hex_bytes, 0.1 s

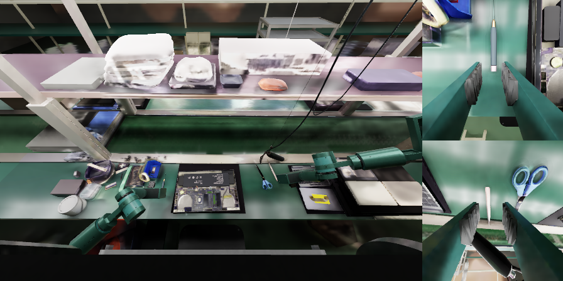R 405 742 348, -9 90 42, -98 -1 -19, 31. L -298 752 261, 0 94 35, 100 0 1, 26. Base. Camera 821, 0 77 64, 100 0 0

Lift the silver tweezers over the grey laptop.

800800800800800800995801804795800800800ADE800800800
